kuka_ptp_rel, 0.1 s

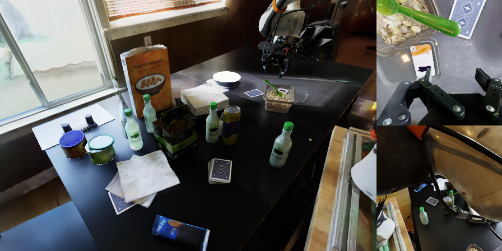R joints -40 52 -15 -85 16 137 43, 436 -570 86, 2 -2 -100, 97 -24 2, 77. Camera 202 507 517, 48 -64 -59, -81 -58 -4

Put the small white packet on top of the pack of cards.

PTP_REL {A1 1.40, A2 -0.86, A3 -0.35, A4 -0.97, A5 0.19, A6 0.27, A7 2.81}
GRIP(77.1)
